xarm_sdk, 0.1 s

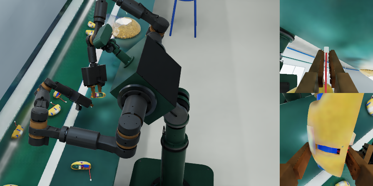R 414 -59 141, -19 46 -87, 46 82 34, 36. L 445 -29 95, -52 -42 -74, 76 -62 -18, 5. Base. Camera -48 1417 1331, 13 -78 -61, -99 -16 0
right.set_servo_cartesian([414.3, -58.8, 140.6, 158.5, -21.5, 159.0])
right.set_gripper_position(430)
left.set_servo_cartesian([445.4, -29.4, 94.7, -166.2, 40.0, 60.0])
left.set_gripper_position(60)
base.move(0.0, 0.0, 0.0)

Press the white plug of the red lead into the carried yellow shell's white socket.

right.set_servo_cartesian([416.4, -59.7, 142.3, 158.5, -21.4, 157.7])
right.set_gripper_position(346)
left.set_servo_cartesian([447.8, -26.5, 101.6, -160.8, 41.3, 70.6])
left.set_gripper_position(28)
